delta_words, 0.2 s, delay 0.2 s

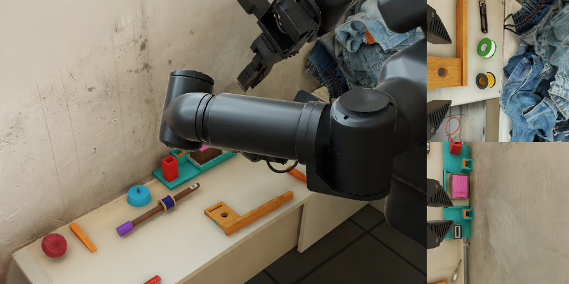R 82 673 1098, -32 86 39, 76 0 64, 20. L 293 858 1088, 61 57 55, 67 0 -74, 81. Camera 904, 0 61 79, 100 0 0

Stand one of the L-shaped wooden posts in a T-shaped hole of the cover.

R right 0 open 1 L right 5 down 16 away 5 tipaway 0 open 1
